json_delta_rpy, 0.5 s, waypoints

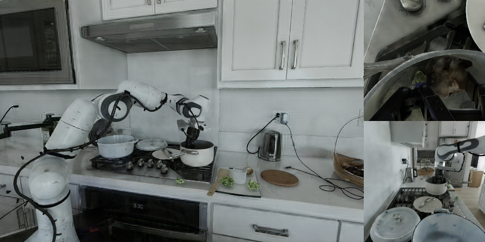R 664 74 108, -18 24 -95, 45 88 14, 43. Camera 52 -815 476, 54 83 -16, 84 -55 -1

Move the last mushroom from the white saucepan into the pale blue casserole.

{"arm": {"position": {"x": 5.3, "y": -16.4, "z": 121.6}, "rotation": {"roll": -3.7, "pitch": -6.9, "yaw": 3.0}}}
